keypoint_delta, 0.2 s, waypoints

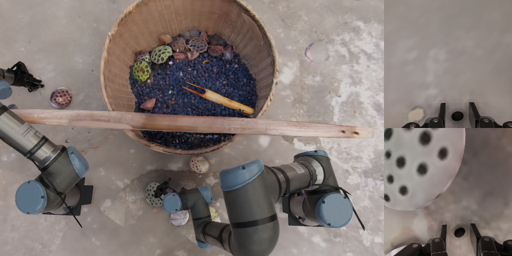R -109 1290 -62, 0 100 0, 62 0 78, 31. L -893 1290 563, 32 93 20, 54 0 -84, 31. Camera 1307, -3 97 23, 100 3 0

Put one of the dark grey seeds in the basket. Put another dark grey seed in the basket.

R501502500520500525480500475 L500500500483501526517501474
